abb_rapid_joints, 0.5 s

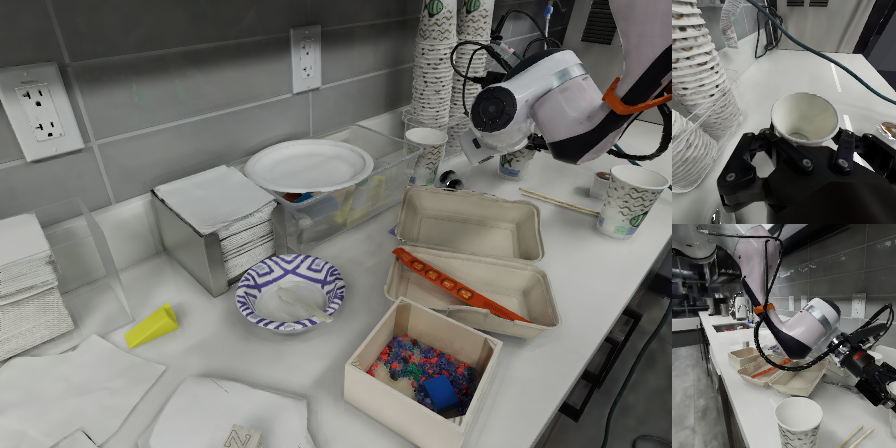R joints 8 38 -41 -112 -76 145 -44, 526 -455 81, -3 -89 -46, -100 4 -1, 81. Camera 398 502 439, 45 -70 -55, -84 -54 1
MoveAbsJ [8.0,38.5,-40.8,-112.1,-76.0,144.5,-43.6], vmax, fine, tool0;
g_MoveTo 81.3;

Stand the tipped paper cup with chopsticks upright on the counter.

MoveAbsJ [7.9,38.2,-40.8,-112.5,-75.7,145.0,-44.0], vmax, fine, tool0;
g_MoveTo 87.6;
